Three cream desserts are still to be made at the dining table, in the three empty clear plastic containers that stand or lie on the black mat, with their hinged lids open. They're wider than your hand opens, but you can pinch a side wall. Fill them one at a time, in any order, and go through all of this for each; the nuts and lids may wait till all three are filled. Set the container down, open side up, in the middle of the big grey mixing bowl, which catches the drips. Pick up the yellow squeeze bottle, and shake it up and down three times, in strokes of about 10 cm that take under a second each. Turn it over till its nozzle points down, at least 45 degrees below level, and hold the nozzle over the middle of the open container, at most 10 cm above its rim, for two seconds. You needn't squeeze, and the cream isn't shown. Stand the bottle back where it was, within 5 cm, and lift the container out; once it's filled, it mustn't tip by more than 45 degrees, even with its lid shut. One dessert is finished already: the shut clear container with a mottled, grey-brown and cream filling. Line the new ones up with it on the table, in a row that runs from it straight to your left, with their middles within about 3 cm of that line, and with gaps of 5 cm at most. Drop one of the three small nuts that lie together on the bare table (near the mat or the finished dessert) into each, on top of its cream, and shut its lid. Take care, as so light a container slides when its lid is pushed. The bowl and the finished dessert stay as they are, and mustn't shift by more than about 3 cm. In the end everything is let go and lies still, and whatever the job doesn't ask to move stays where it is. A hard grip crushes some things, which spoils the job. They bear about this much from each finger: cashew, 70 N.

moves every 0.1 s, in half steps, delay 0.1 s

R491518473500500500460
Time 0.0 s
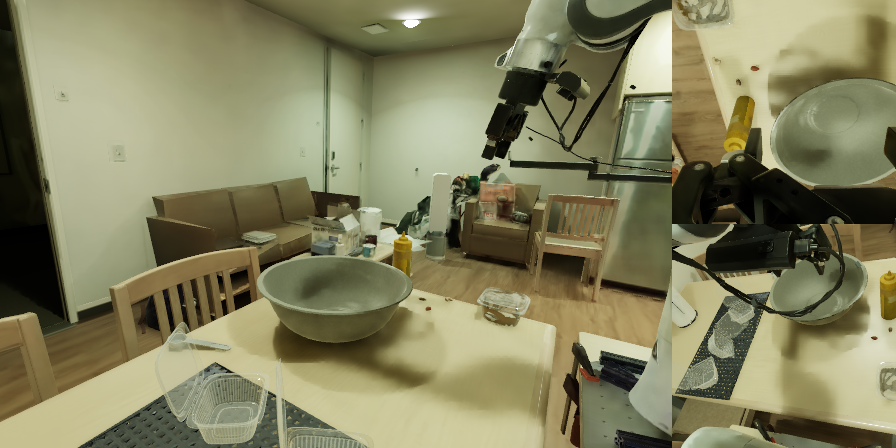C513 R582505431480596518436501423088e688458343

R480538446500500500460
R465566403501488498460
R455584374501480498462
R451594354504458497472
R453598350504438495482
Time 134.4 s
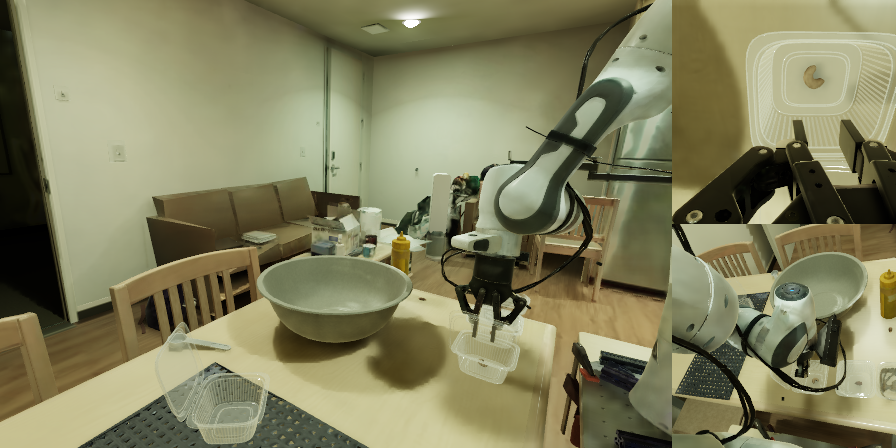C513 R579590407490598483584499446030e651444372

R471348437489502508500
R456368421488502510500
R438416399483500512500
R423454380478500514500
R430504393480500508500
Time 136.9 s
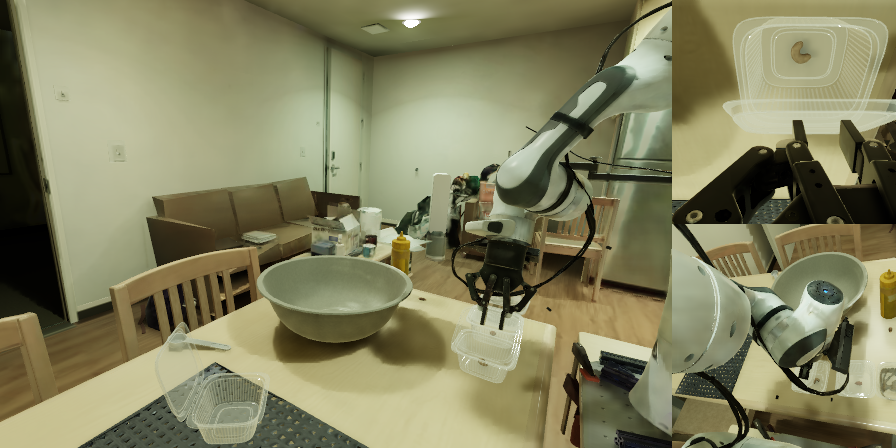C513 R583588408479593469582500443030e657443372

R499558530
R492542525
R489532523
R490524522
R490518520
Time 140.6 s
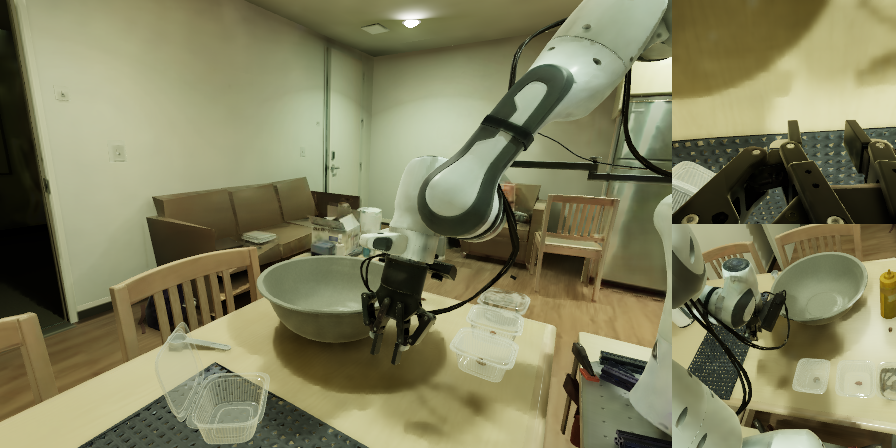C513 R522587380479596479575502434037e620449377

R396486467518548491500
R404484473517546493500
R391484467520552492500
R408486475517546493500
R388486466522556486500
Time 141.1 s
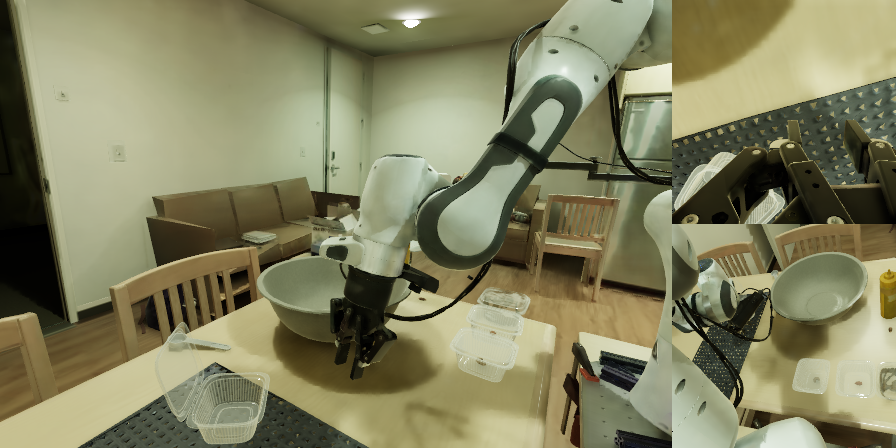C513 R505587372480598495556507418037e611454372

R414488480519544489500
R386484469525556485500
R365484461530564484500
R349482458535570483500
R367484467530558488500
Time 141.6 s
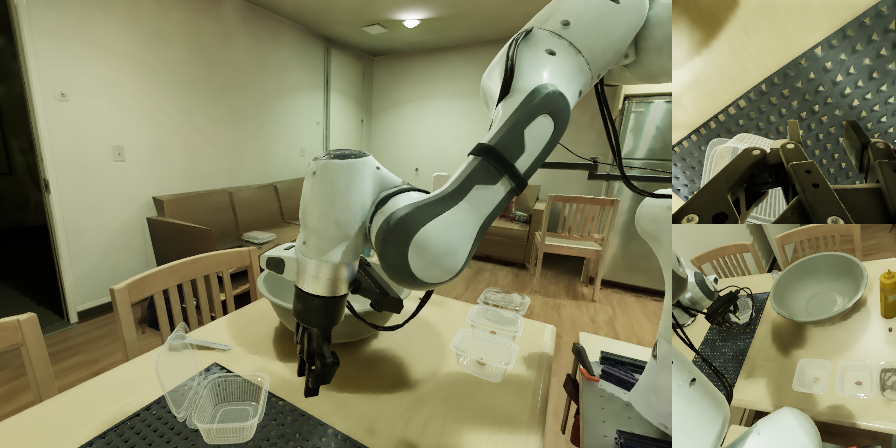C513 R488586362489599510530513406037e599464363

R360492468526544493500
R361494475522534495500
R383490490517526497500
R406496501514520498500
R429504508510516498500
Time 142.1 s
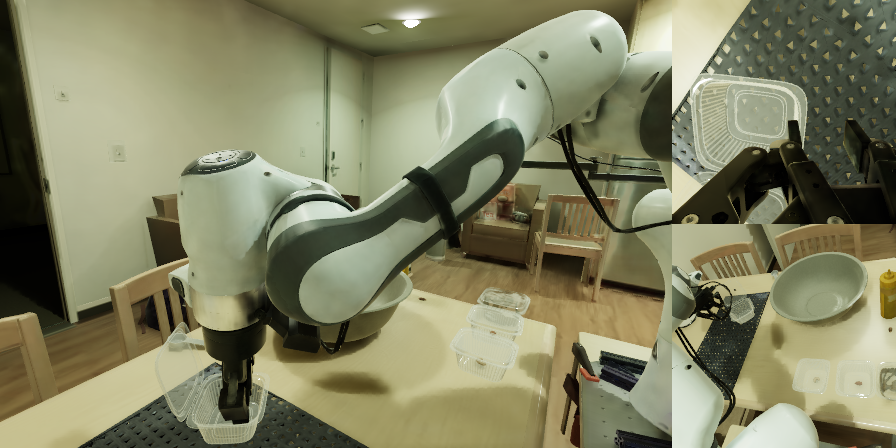C513 R467587351497597522513522403037e583485353

R453498515507514499500
R471490519504514500500
R482482523503514499500
R492474525501514498500
R497472525501512498500
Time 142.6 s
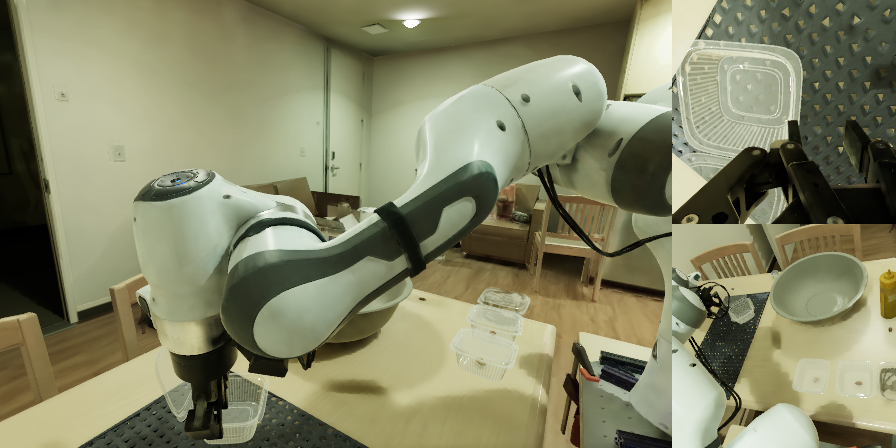C513 R461591349497597525512525404037e578496352

R499472524501512498500
R501478521501510498500
R502486514501508498500
R503496504
hold
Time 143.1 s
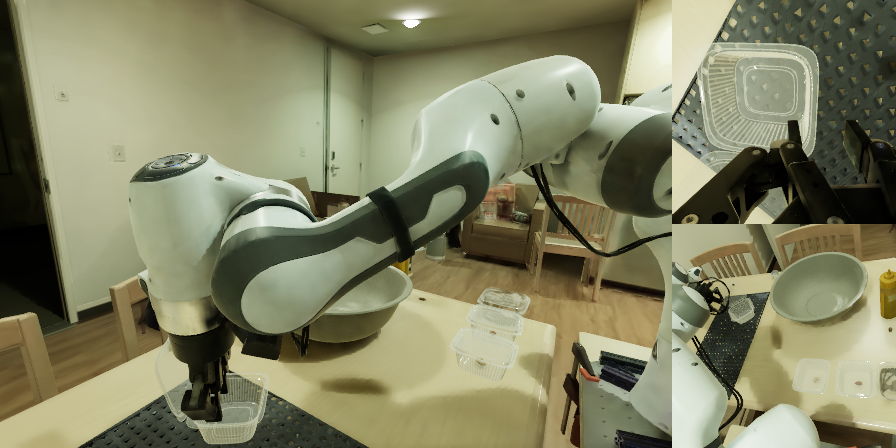C513 R460587353498597526507526404037e577497353

R503506495
R502504496
hold
hold
R498498504
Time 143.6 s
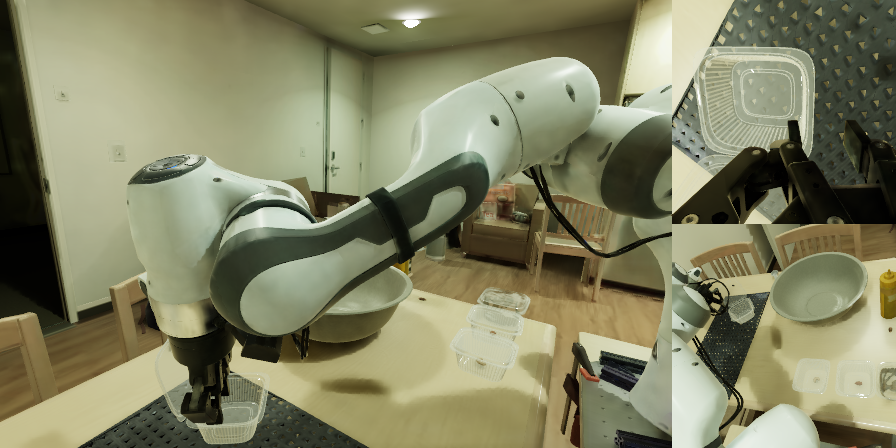C513 R460588352499597526506526404037e577497353

R498498504
R498498504
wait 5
R499522506
R500544513
R500572522
R499592526499496502500
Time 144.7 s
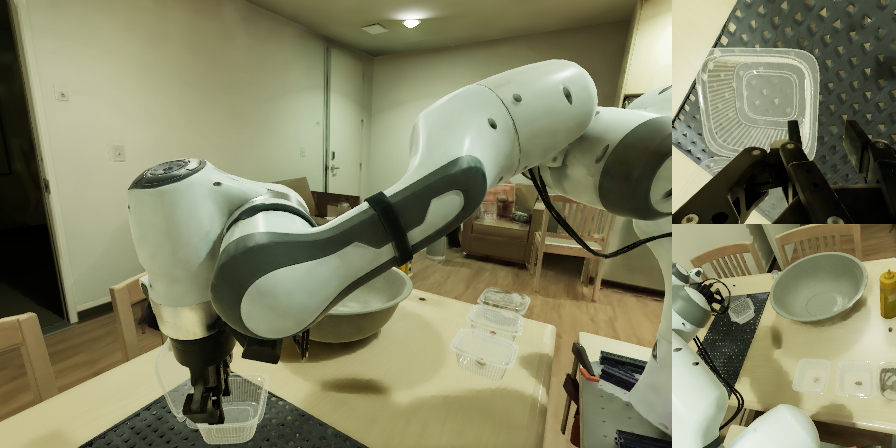C513 R460590353500597526506526404037e577498354

R499590526
R498576521
R499554515
R498536508
R498520504
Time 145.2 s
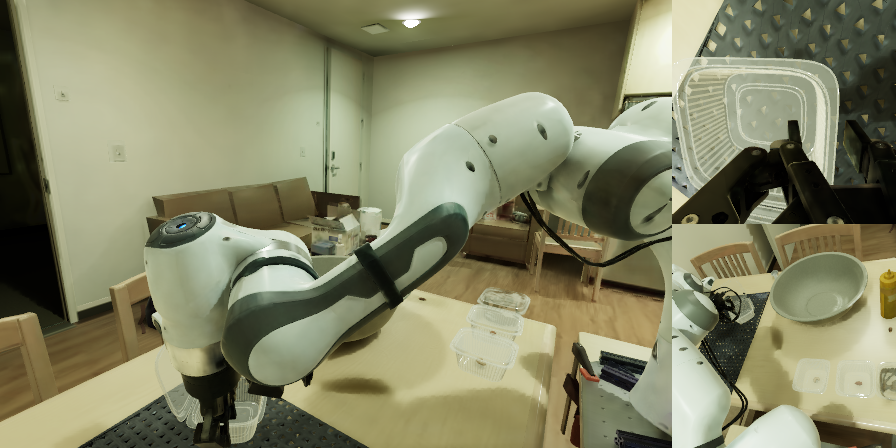C513 R460604358500596526506526404037e575504355

R499510502
R497506501
R499506502
R499506502
R499506502
R502504501
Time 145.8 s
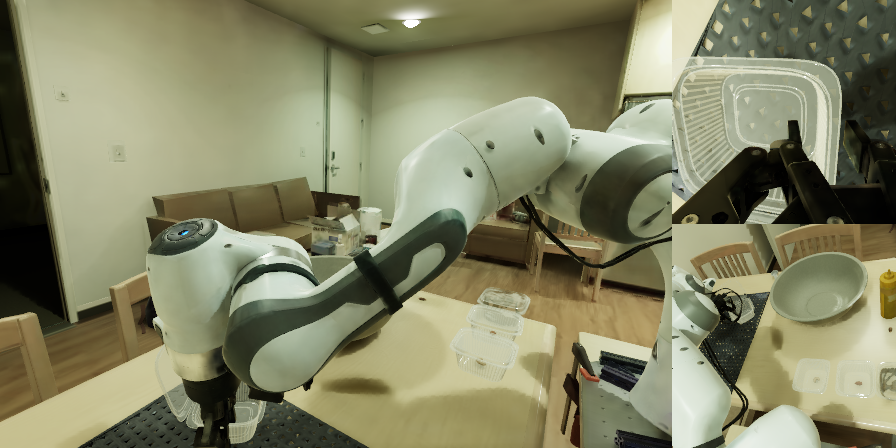C513 R460605358499596526506526404037e575504355

hold
hold
R503496499
R503494499
R503494499
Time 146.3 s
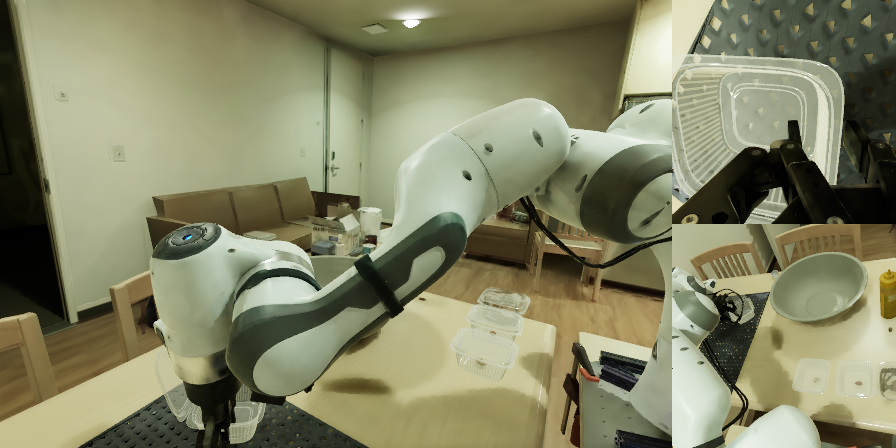C513 R460606358498597526508526404037e575504355

R503494499
R503496499
hold
hold
hold
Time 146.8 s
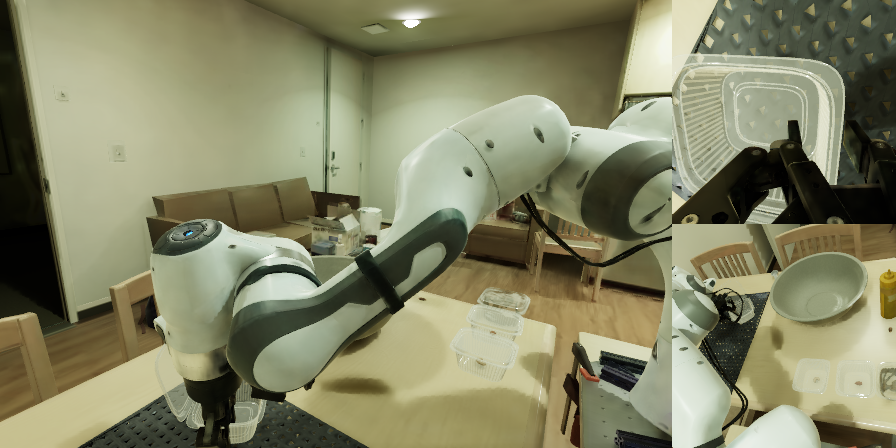C513 R460605358498597526508526404037e575504355

hold
hold
hold
R500500500500500500463
R500500500502500501463
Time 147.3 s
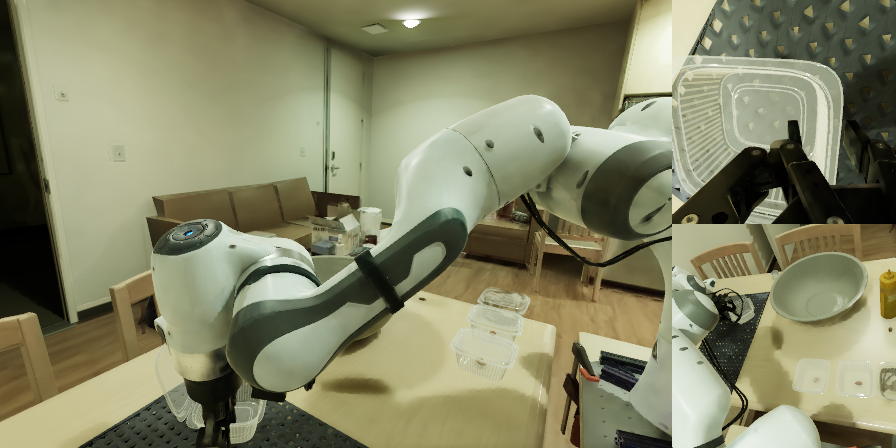C513 R460605358498597525508525404036e575503355

R500500500502500501466
R500500500502500501476
R500500500502500501486
hold
hold
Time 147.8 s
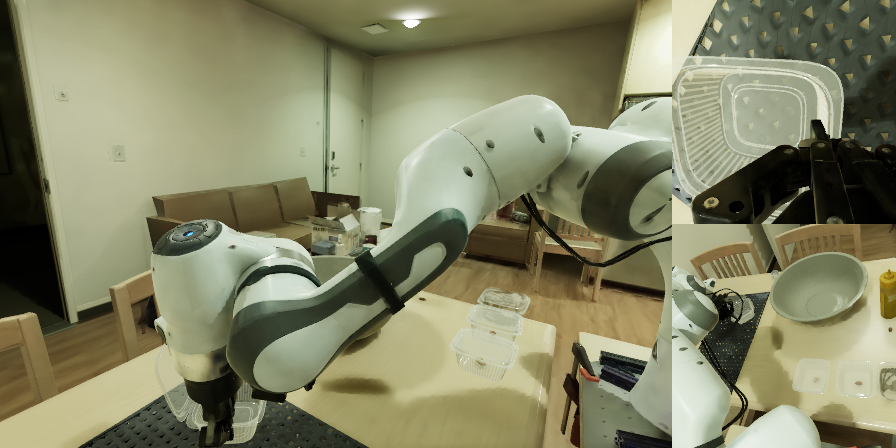C513 R460606358498597526508526404003e575503355

hold
hold
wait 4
R499472502
R499444502
R504400511
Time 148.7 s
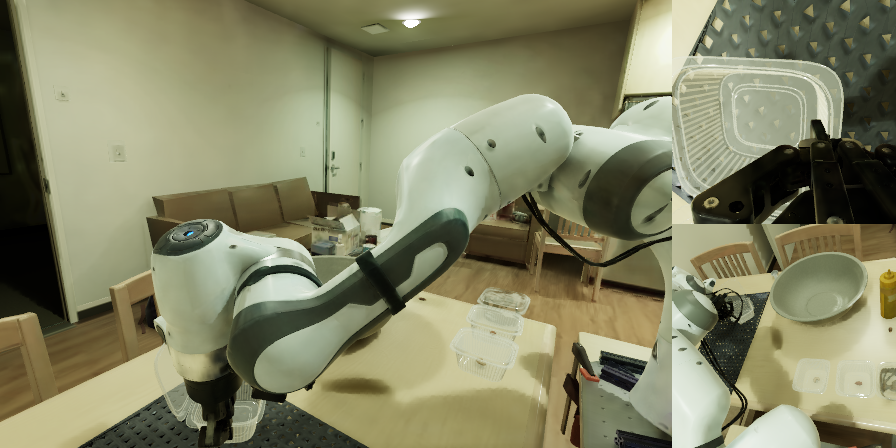C513 R460605358498597526508526404003e575503355

R513368520
R529352550501500494497
R541348576500500491497
R554364604500500491497
R561380623499500493497
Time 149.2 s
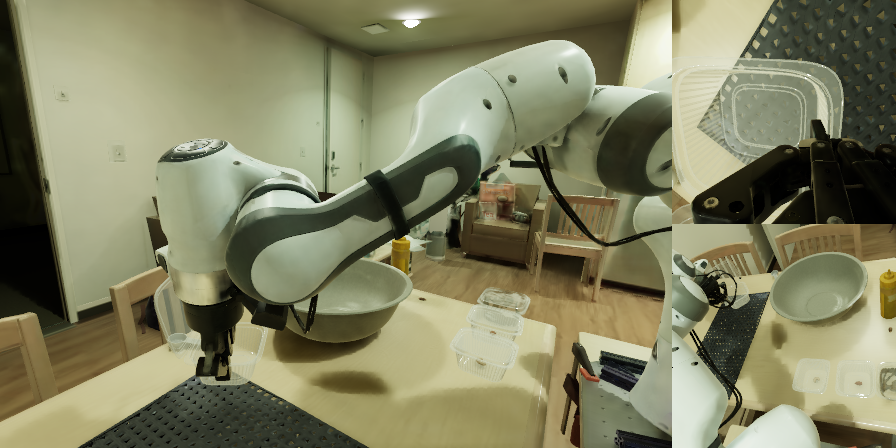C513 R459580365495596527506527404003e580490357

R567402637497514492497
R571416643497526492497
R572440650497546492497
R570458649496560494497
R565490649497574496497
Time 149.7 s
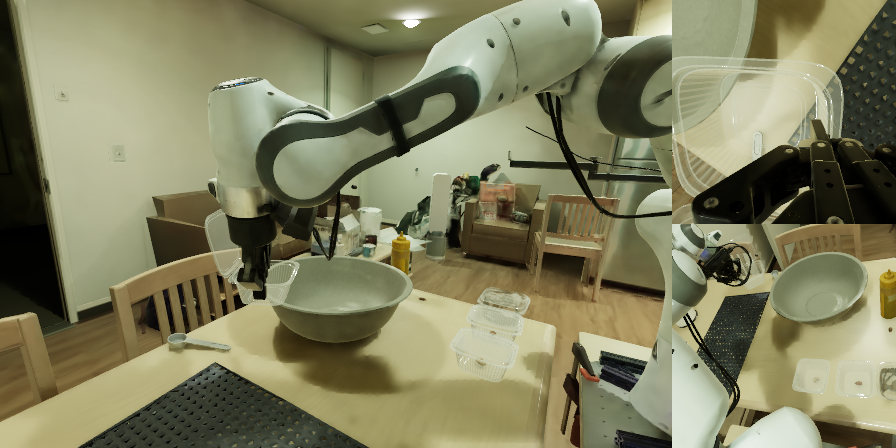C513 R469562393501596527491527404003e586476366

R560516647497580496497
R556546641497582496497e478528563
R549566637497584496497e470544566
R543588632498584499497
R536602627498584499497
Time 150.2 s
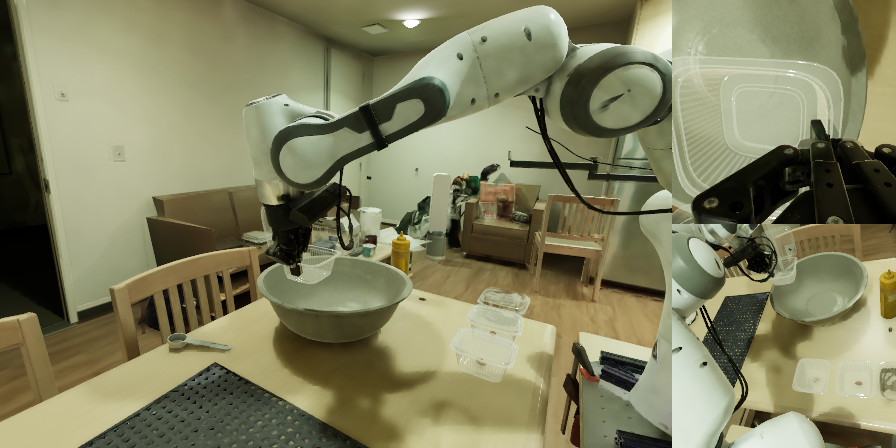C513 R482566424514596522447526420003e586477376

R529612619498582499497
R520618614501580498497
R509622596501562498497
R500624578501546498497
R489612546501526498497
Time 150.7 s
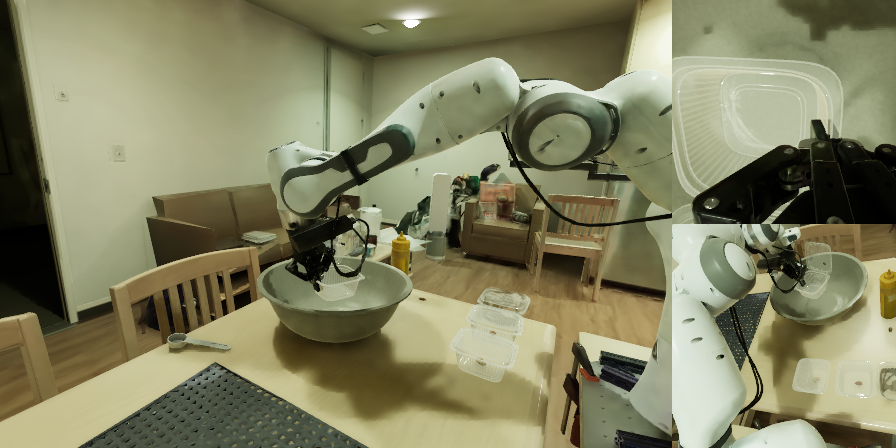C513 R492586446523597512416526453003e581487386

R479598521502514501497
R471578506502508501497
R470560499
R470546497
R471536499
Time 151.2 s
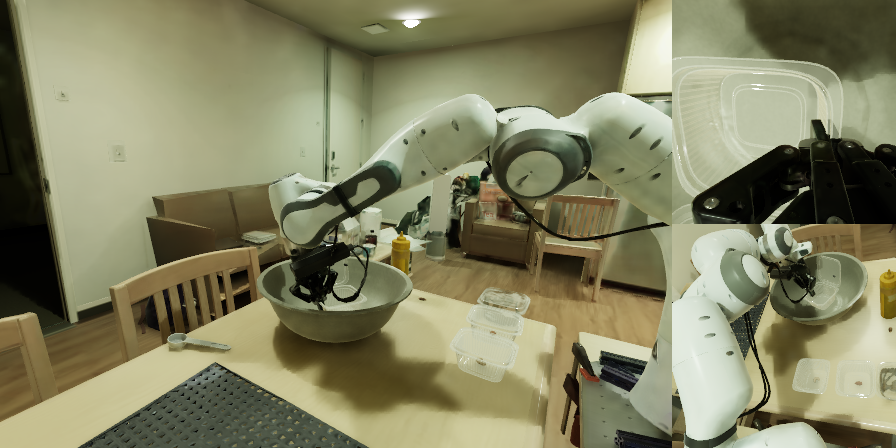C513 R494601451526596511413528460003e577497390

R474526499
R476520499
R476516499
R478514500
R478514500
R478514500
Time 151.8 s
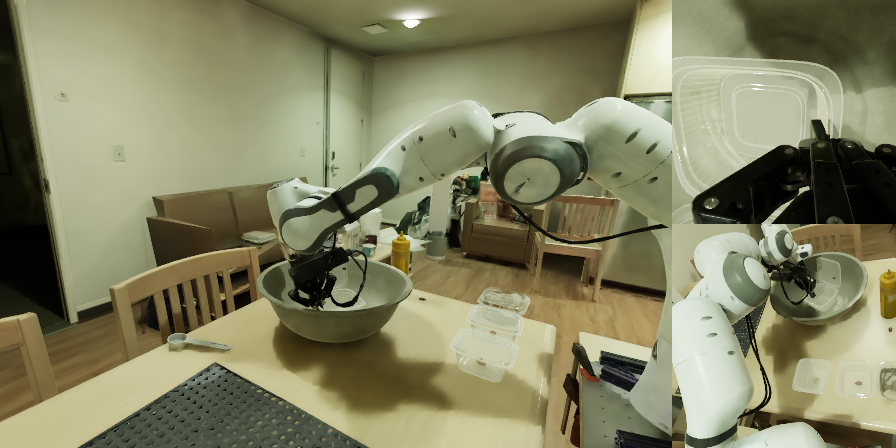C513 R493604450525596511413528460003e576499390

R480512499
R480504499
R483496498
R490494497
R497494496
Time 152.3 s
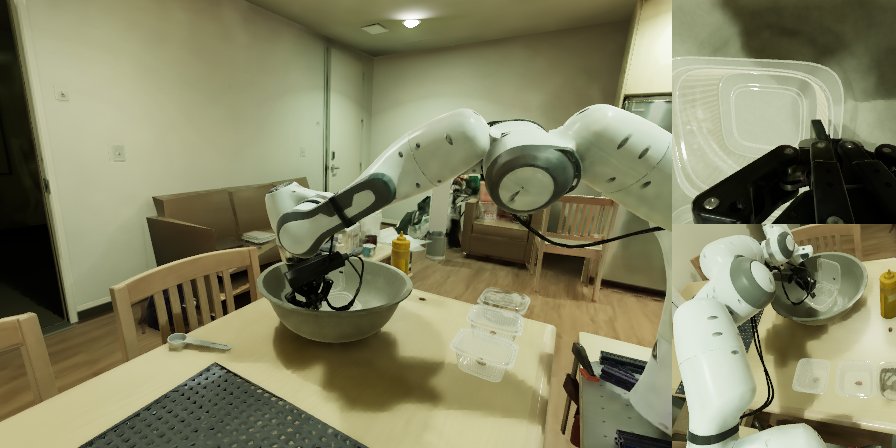C513 R490606451524597511412526461003e576502391

R502494496
R504494495
R505494498
R505496498
R504496500
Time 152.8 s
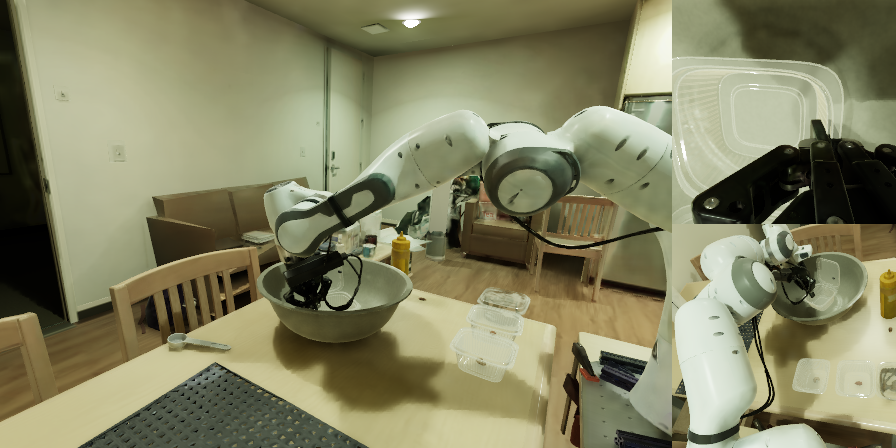C513 R490606451524596510412526461003e575503392

R504496500
R503496499
R503496499
R503496499
R503496499
R503496499
R503496499
R503498499
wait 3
R504500500500498500540
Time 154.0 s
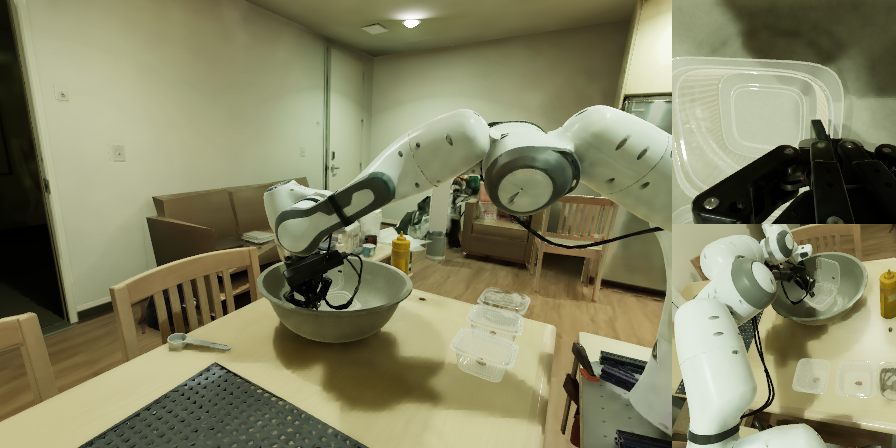C513 R490605450524596510412526461003e575502392

R503500499500498500540
R495470497500498500540
R486442493500498500540
R488394488498504499540
R489358486496510500540
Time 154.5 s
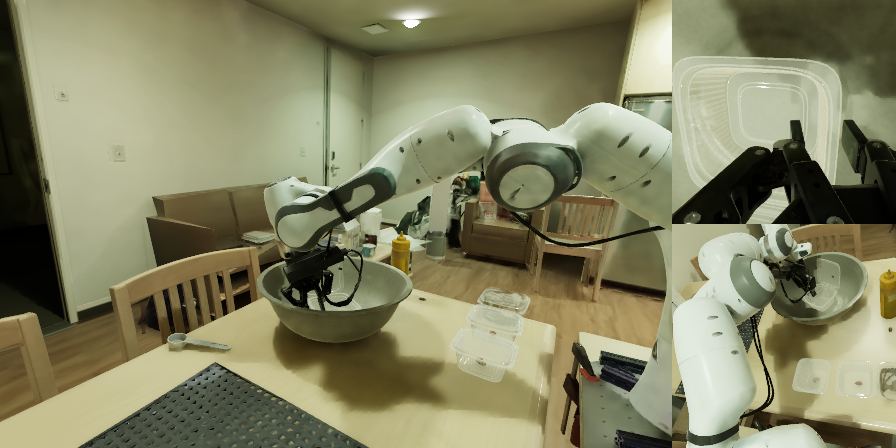C513 R490601450524597509412526461038e576500392

R524344487487530498540
R554344489479548498536
R592370494468570502527
R617392497460584505517
R637416497455594509508
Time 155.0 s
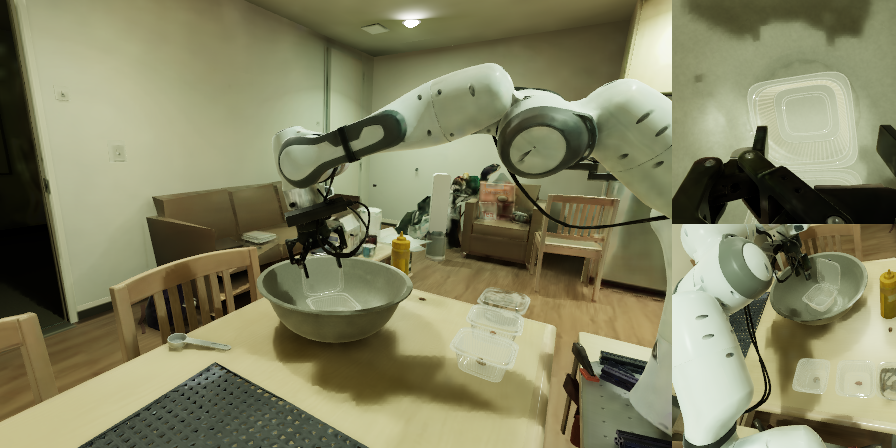C513 R497574448525596492405524482084e583487393

R648428492452598512500
R656438485453600519500
R658442481456600523500
R656452489461602530500
R655458497466604534500
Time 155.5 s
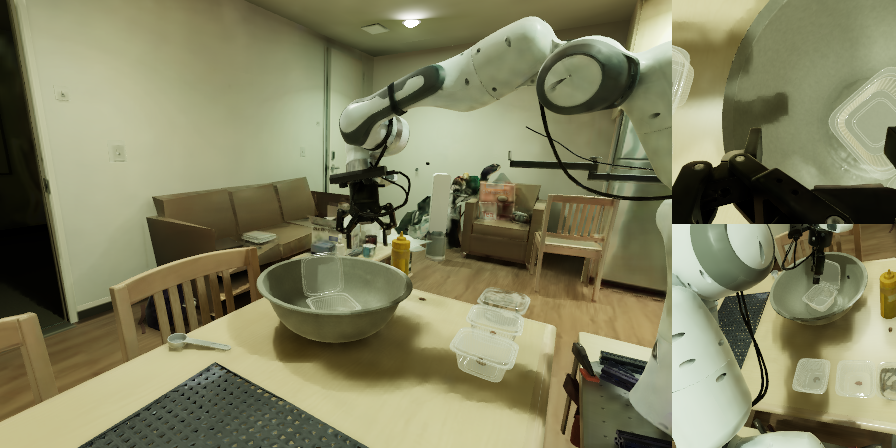C513 R521561450505591458406519529088e600467398

R653470514472604540500
R650478530475604543500
R638494554480606546500
R630506576486606547500
R609526602494604548500
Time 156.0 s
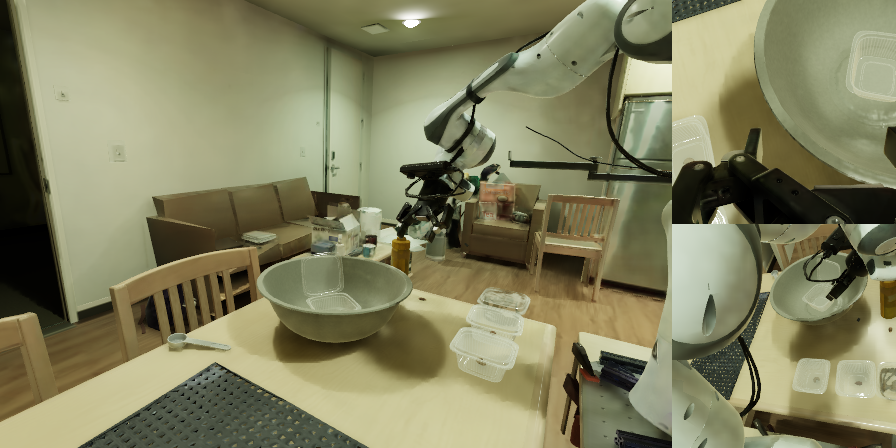C513 R552556457449573455443511582088e631449394

R594542621501602547500
R581562639508598544500
R574578654513594537500
R560596660515578525500
R551612665515562514500
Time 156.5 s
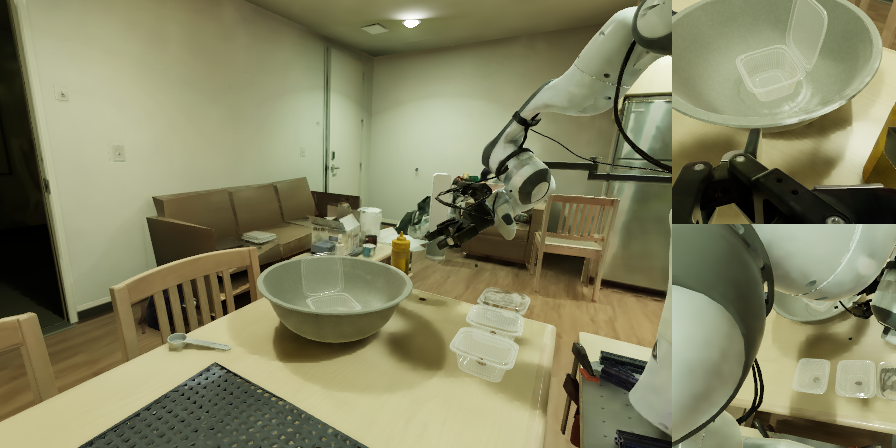C513 R566564476412547499502506600088e639447395

R520612638513538506500e386572602
R493608615511520501500e394580600
R484580583509508495500
R486550565507502495500
R495524551508500497500
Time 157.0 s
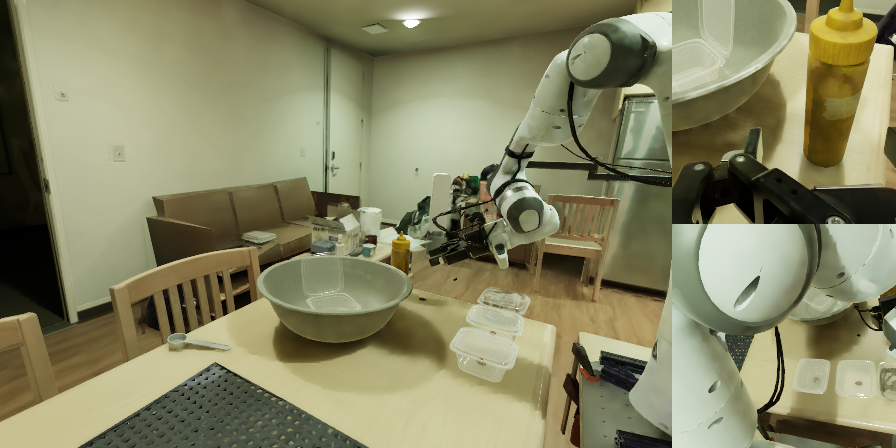C513 R569580491412542520524504597088e625455407

R502508546508500497500
R507502541507502499500
R509504537507502499500
R506506529505500498500
R502508519
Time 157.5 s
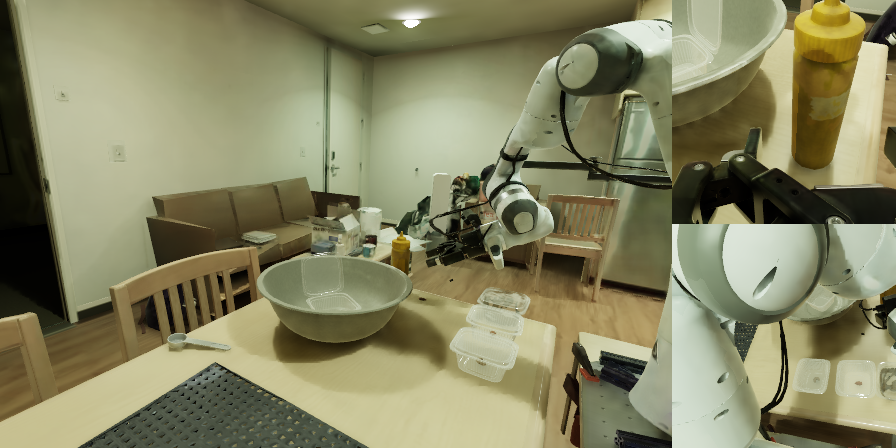C513 R568581495412542521524502597088e623458409

R498508508
R497504501
hold
hold
R501496498
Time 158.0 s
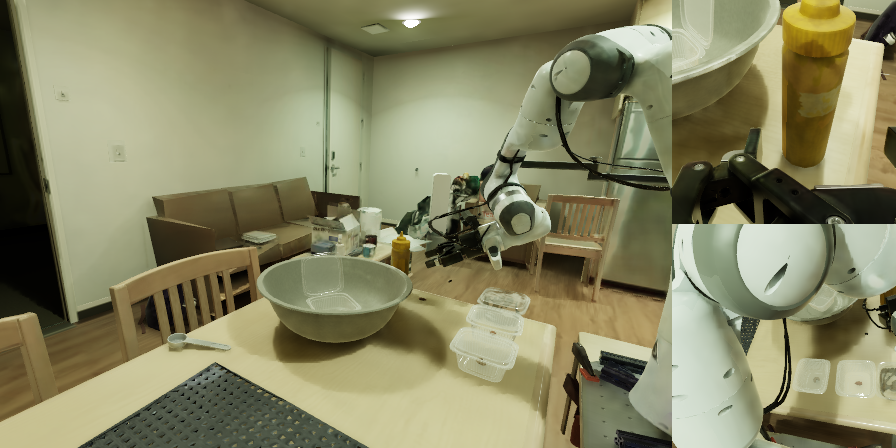C513 R568583497412543521524500597088e621459411

R501496498
R501496498
R501496498
R501496498
R501496498
R501496498
R479506503
R455518509
R428532516
R407548522
R411558523
R420562523499502493500
R440554522499502493500
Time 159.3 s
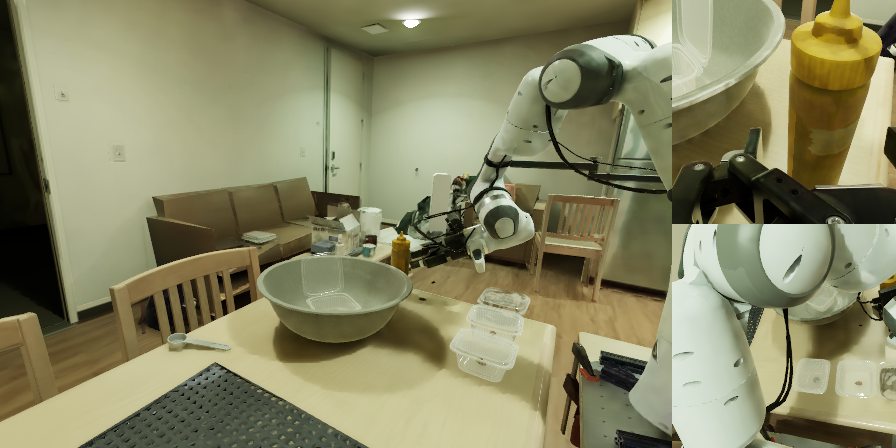C513 R557584498410539521523500597088e617463413

R456546521499504493500
R476534517499504493500
R489526514497504492500
R494522508497504492500
R497520507497504492500
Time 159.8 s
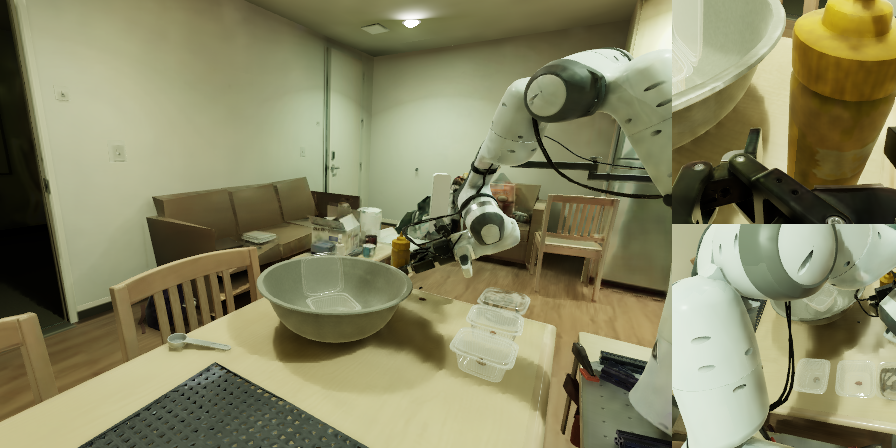C513 R550589501410539521522500597088e611468415

R496520505497504492500
R496520505496504494500
R495516502496504494500
R495512502
R497506501
